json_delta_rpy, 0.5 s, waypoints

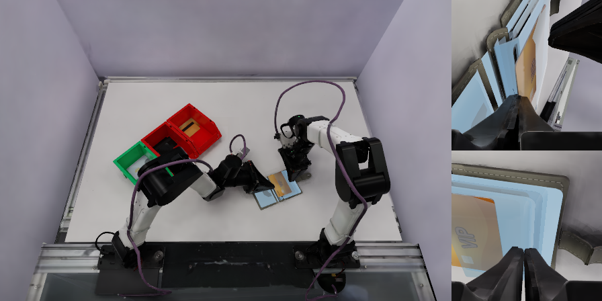R 265 -222 30, -7 18 -98, 37 -91 -19, 0. L 239 -147 23, 24 -89 -38, 11 -36 93, 1. Camera -166 12 948, 51 0 -86, 0 -100 0

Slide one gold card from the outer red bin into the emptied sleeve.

{"right": {"position": {"x": -4.9, "y": -0.5, "z": -10.0}, "rotation": {"roll": -0.2, "pitch": 0.8, "yaw": 0.2}}, "left": {"position": {"x": 2.8, "y": -12.7, "z": -3.7}, "rotation": {"roll": 0.1, "pitch": 0.0, "yaw": -1.0}, "grip": 0.00}}
